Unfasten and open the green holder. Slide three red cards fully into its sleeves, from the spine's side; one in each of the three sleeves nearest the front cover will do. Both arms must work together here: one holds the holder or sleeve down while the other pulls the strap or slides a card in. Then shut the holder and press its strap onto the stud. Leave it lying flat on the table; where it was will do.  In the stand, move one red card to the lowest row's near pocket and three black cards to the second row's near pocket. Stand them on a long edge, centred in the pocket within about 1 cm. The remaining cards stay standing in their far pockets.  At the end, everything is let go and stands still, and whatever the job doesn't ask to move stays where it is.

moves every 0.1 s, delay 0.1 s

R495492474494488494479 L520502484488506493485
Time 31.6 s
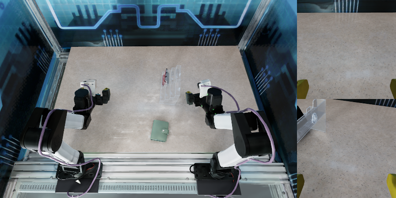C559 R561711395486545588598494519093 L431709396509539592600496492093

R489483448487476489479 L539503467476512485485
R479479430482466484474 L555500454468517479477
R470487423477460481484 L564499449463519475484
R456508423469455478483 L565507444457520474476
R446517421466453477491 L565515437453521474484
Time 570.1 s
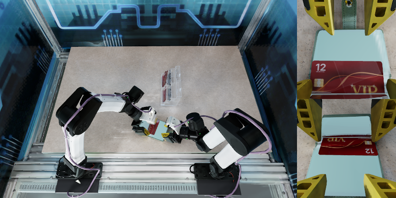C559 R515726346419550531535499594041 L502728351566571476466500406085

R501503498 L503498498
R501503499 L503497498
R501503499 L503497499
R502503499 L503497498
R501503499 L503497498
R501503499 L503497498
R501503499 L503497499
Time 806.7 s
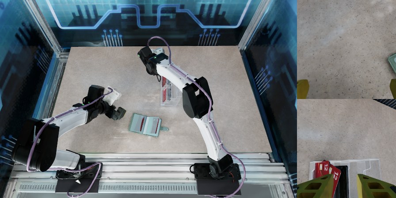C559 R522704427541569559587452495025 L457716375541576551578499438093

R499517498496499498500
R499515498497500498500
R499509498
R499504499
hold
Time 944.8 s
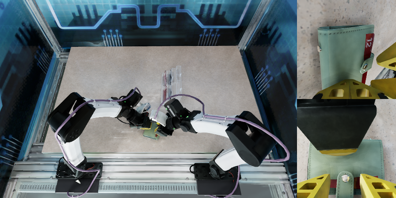C559 R507723348442580517527500596030 L500726348565574483573433485000

R500501500500500500483
R500501500500500500488
R500501500499500500483
R500501500499500500489
hold
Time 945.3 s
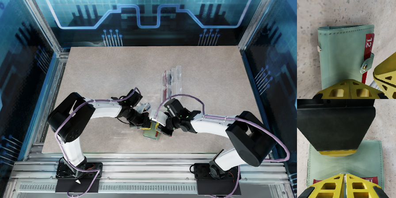C559 R507723348441579517527500596001 L500726348565574483573433485000

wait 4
R501502499
R501502499
R501502499
R500502498
R500502498
R500502498
R501502499
hold
hold
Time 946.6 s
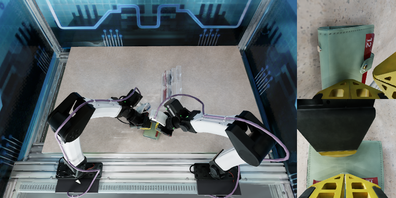C559 R507723348441579517527500596000 L500726348565574483573433485000

R500502499
R500503499
R500504499
R500504500
R500504500
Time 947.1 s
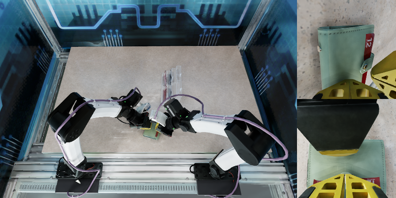C559 R507724348442580516527501596000 L500726348565574483573433485000

R500504500
R500504500
R501505500
R501506499
R502507498
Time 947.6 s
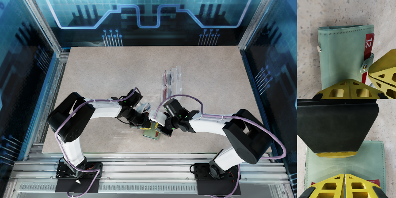C559 R506724349441579516527500596000 L500726348565574483573433485000

R502506498
R503506498
R504506497
R504506496
R504506496
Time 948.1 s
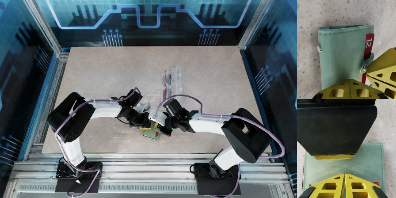C559 R506724349441579517527500596000 L500726348565574483573433485000

R504506496
R504506496
R503504497
R503504497
R503504497
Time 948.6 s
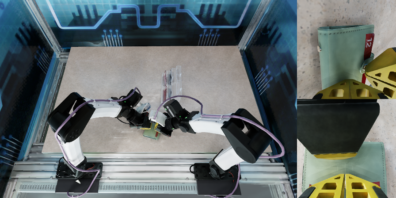C559 R506725349440578517527500596000 L500726348565574483573433485000

R503504497
R504505497
R504506497
R504507497
R504509497
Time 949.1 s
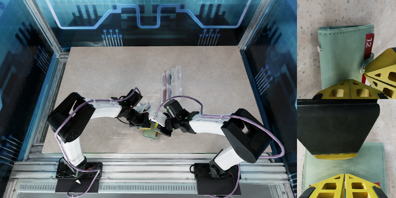C559 R506725349440578517527499596000 L500726348565574483573433485000

R505510497499501497500
R505511497498501497500
R506512497498501497500
R506513497498501496500
R507513496498501496500
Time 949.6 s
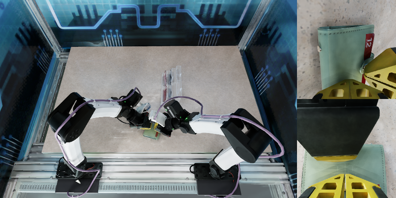C559 R505725349439577518527499596000 L500726348565574483573433485000

R507513496497501495500
R508514496497501495500
R508513496497501495500
R508513496497501495500
R509514495497501494500
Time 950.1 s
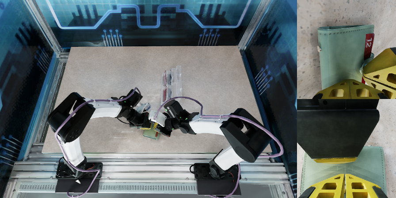C559 R505725349438576518526498596000 L500726348565574483573433485000

R509513495497501494500
R509513495497501494500
R508510496497501495500
R506506497497501496500
R504503498497501497500
R502500498498501497500
R503498498497501497500
R504495498497501497500
R505494497497501496514
R505493497498501496507
R506493497498501497511
R506493498499501497505
R506493499499501498514
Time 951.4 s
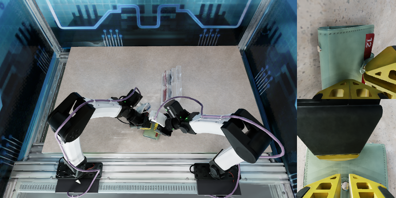C559 R505725349439577517526500597010 L500726348565574483573433485000

R505493499500501498510
R505492500500501498515
R505492500500501498510
R505492500501501499505
R503492502
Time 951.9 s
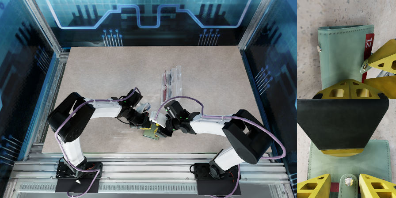C559 R506725347440578515526501597031 L500726348565574483573433485000

R503491502
R503492502
R503493502
R503494502
R503497502
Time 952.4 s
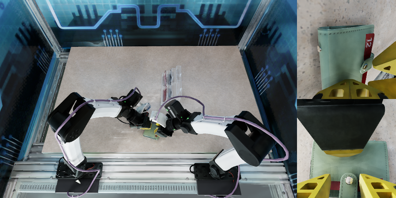C559 R506723347439578516526501597031 L500726348565574483573433485000

R502499502
R501500502
R500499502
R499498503
R499498502
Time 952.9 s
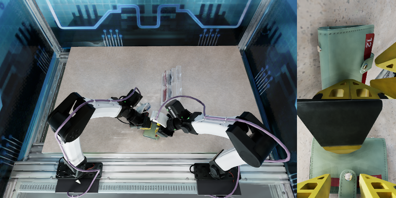C559 R507723347440579516527500596031 L500726348565574483573433485000

R498498502
R498498502
R498498502
R498498502
R498498502
R498498502
R498498502
R498498501
R499499501
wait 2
R500502500
R500505500
R500507500
R500509501
R500509501
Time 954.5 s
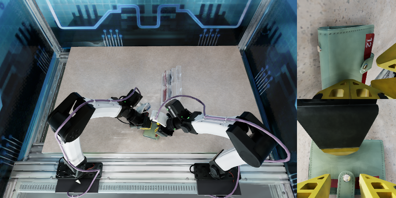C559 R507723348440578517527500596031 L500726348565574483573433485000

R501510500
R501509498
R501509498
R501509498
R501509497
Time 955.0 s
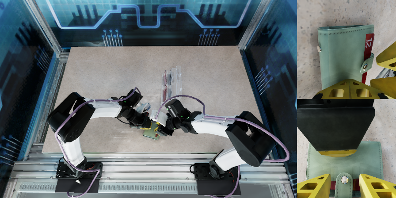C559 R507723349440578518527499596031 L500726348565574483573433485000

R502509497
R502507497
R502505496
R502503497
R501502498
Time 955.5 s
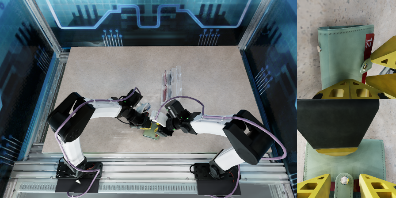C559 R507725349440578517527499596031 L500726348565574483573433485000

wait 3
R501502499
R501504499
R501503499
hold
hold
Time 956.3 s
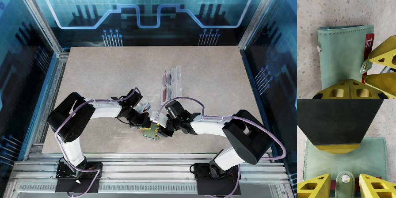C559 R507726348440578517527499596031 L500726348565574483573433485000

hold
R500501500499500500494
R500501500499500499494
R500501500499500499488
R501501501500501499488
R501501500500500499488
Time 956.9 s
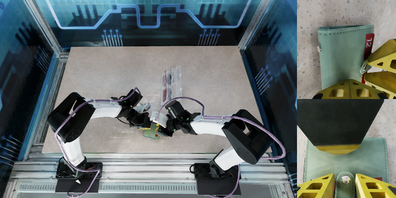C559 R507726348439578517527500596023 L500726348565574483573433485000

R501501499499500499489
R501501499499500499494
R501501499499500499494
R501501499499500499494
R500501499499500499504
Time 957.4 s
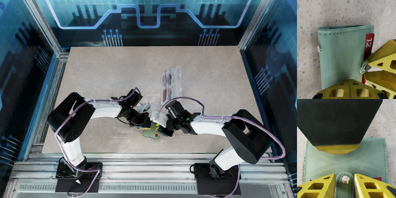C559 R507726348439578517527500596020 L500726348565574483573433484000

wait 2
R501500499
R500499499
R500498499
R501497499
R501497499
R501497499
R500497499
R500497499
R500497499
R500498499
R500497500
R500497500
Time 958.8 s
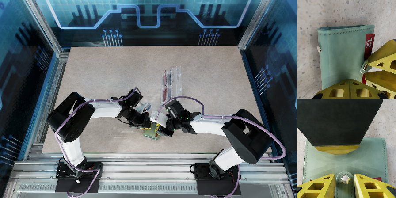C559 R507725348440578517527500596020 L500726348565574483572433484000

R499497500
R499498500
R499498500
R500498500
R499498500
R499498500
R500498500
R500498500
R499498500501500501509
hold
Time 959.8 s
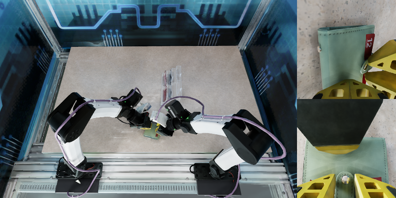C559 R507725348441579517527500596020 L500726348565574483572433484000

hold
hold
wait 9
R500502500500500500490
R500503500
R500503500500500500508
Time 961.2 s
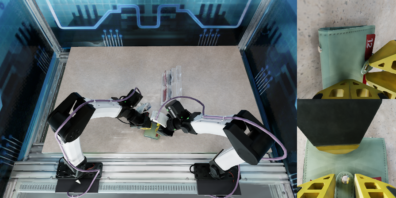C559 R508725348441579517527500596020 L500726348565574483572433484000

R500503500
R499502500
R500502500
R500502501
R499502501500500500515
R499502500500500500515
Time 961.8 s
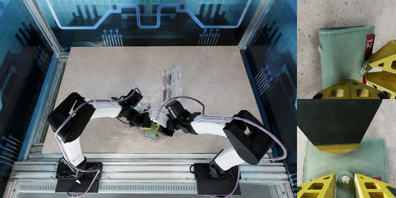C559 R508725348440578517527500596023 L500726348565574483572433484000

R499502500500500500510
R500503500
R500503500
R501503500
R502498499
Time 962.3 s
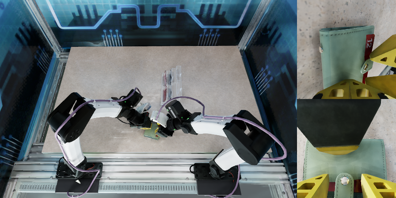C559 R507725348440578518527499596035 L500726348565574483573433484000

R503493499
R508486497499500499514
R513479496499499499514
R519473494500499499528
R523474493499499499521
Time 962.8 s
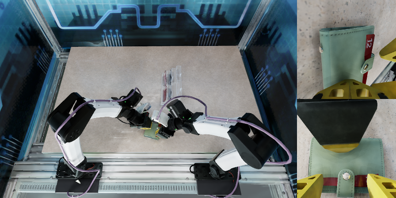C559 R509722348439577518528500596053 L500726348565574483573433484000

R522478492499498498511
R516487492498498497500 L501497500
R510494493498497497500 L500494500
R505496495498497497500 L500491500
R503495498 L501489500
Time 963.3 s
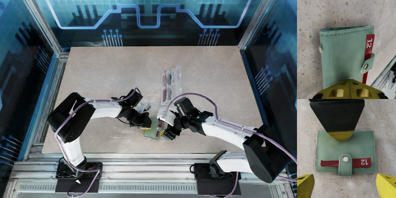C559 R514717346440578518528500596069 L500726348565574483573433484000

R502494500 L500485500
R501493501 L500482500
R501493502 L500481501
R500494501 L501478502502501498500
R500496501 L502476503503501497500
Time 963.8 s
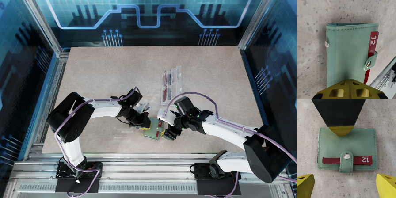C559 R515716346441579516527501596069 L499726347563576482575435486000

R500498500 L504473504504502496500
L506471505505502494500
L508471507506502493500
L510473507507503493500
L511475507507503493500
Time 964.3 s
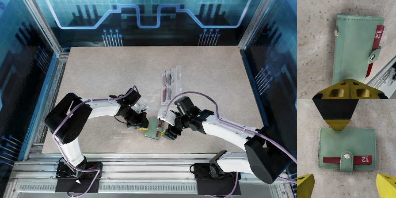C559 R515715346441579516526500596069 L496725346561577480577437490000

L511475507507503493500
L512475507507503493500
L512475507507503493500
L511478506506503493500
L508486503504502495500
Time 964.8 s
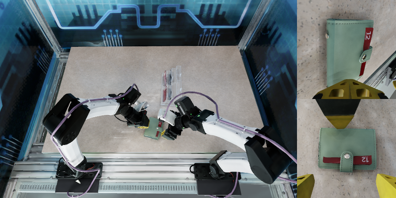C559 R515715346441579516526500596069 L497721348563576482575435486000

L504495499501502497500
L503499498
L502499498
L502500498
L502500499
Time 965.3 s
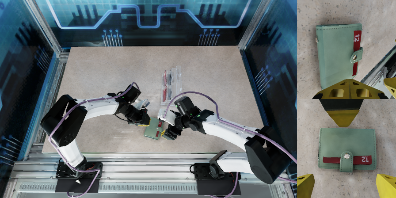C559 R515715346441579516526500596069 L498718349564575483573434484000

hold
hold
hold
hold
hold
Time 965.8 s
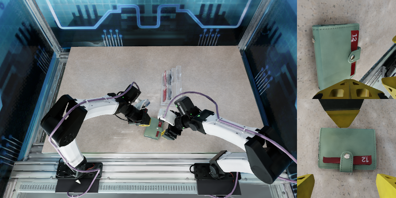C559 R515715346441579516526500596069 L499718349565574483572433484000

L499502499
L499502499
R506488503 L487490502499499501527
R513476506 L476477505499499501527
R519467506500500500507 L467465506499500501540
R522467501499498499507 L463457508500500501527
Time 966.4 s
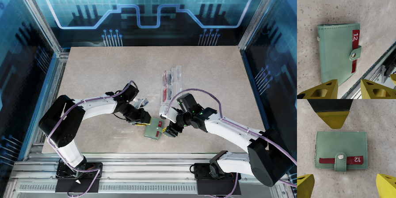C559 R517710349439577520529498596070 L496715350566574484572433484032

R524473494496497497507 L463455505499502501540
R524477491494496496500 L461459500497503502530
R517488488493496496500 L471474493495503503515
R510499486493496496500 L482487487495503503500
R505508484493496497500 L491495484495503502500
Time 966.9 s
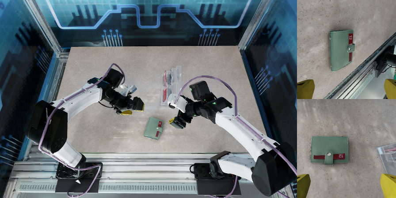C559 R524696353439576523530495595078 L484701357567573488571432483080

R504508486494497497500 L494497488496502502500
R503506490495497498500 L496496491497502501500
R502506491496498498500 L497496492497501501500
R502504493497499498500 L498495494
R501503496 L499495497
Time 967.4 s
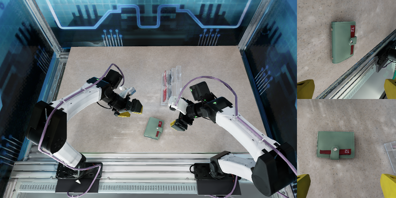C559 R525697350440578518528499596078 L482701354565574484572433483080

R500502498 L500496499
L500498501
hold
hold
hold
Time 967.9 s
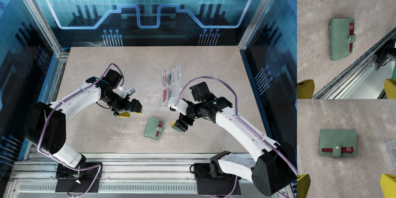C559 R525697350440578517527500596078 L482699353565574483572433484080

hold
hold
hold
hold
hold
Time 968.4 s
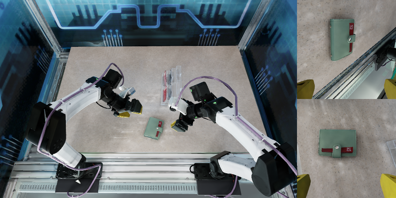C559 R525697350440578517527500596078 L482699353565574483572433484080

hold
hold
hold
hold
hold
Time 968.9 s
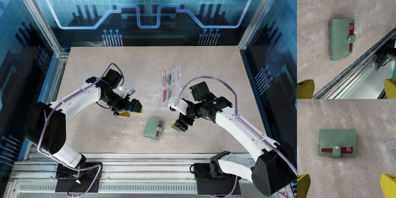C559 R525697350440578517527500596078 L482699353565574483572433484080

done
